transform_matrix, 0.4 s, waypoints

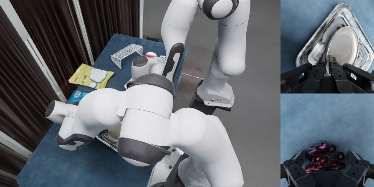R 380 -53 12, 0 0 -100, 86 -52 0, 85. L 483 216 47, -44 -26 -86, -75 -43 51, 5. Camera 170 524 965, 20 -53 -82, -94 -35 0
right matrix: 0.517 0.856 -0.003 0.380 0.856 -0.517 -0.001 -0.053 -0.003 -0.001 -1.000 0.012; gripper: 0.085
left matrix: 0.501 -0.745 -0.440 0.483 -0.865 -0.427 -0.263 0.216 0.009 0.512 -0.859 0.047; gripper: 0.005

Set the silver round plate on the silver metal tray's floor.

right matrix: 0.526 0.851 -0.001 0.381 0.851 -0.526 -0.001 -0.052 -0.001 0.000 -1.000 0.012; gripper: 0.041
left matrix: 0.501 -0.749 -0.433 0.484 -0.866 -0.433 -0.252 0.218 0.002 0.501 -0.865 0.034; gripper: 0.018
